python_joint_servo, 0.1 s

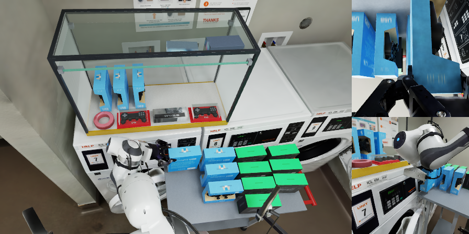R joints 41 -5 -26 -130 -62 99 126, 499 -94 -6, 9 -86 -51, 100 10 1, 56. Camera 4 -12 1028, 58 -8 -81, -5 -100 7
arm.servo_j([0.723, -0.084, -0.459, -2.263, -1.080, 1.726, 2.192])
arm.gripper.move(0.056)

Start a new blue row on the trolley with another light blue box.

arm.servo_j([0.711, -0.049, -0.474, -2.237, -1.046, 1.730, 2.186])
arm.gripper.move(0.016)
